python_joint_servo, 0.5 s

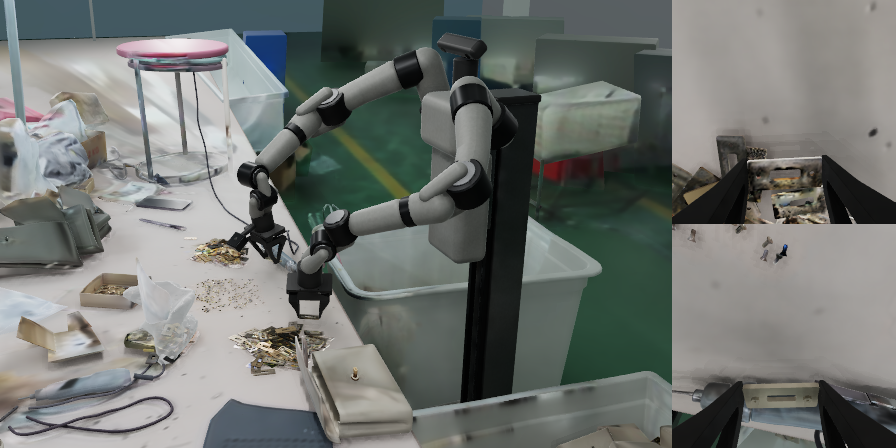R joints -66 17 -83 -47 89 71 2, 434 -192 46, -19 -8 -98, 38 -93 0, 46. L joints -44 47 -62 -98 -14 15 -63, 432 132 34, -5 -22 -98, -94 34 -3, 45. Camera 914 1637 828, -32 -88 -34, -94 34 0
right.servo_j([-1.150, 0.288, -1.446, -0.822, 1.560, 1.232, 0.034])
right.gripper.move(0.046)
left.servo_j([-0.762, 0.822, -1.083, -1.705, -0.240, 0.259, -1.095])
left.gripper.move(0.045)

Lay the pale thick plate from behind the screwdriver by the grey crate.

right.servo_j([-1.187, 0.298, -1.499, -0.830, 1.598, 1.229, 0.018])
right.gripper.move(0.042)
left.servo_j([-0.755, 0.840, -1.065, -1.705, -0.213, 0.232, -1.095])
left.gripper.move(0.041)
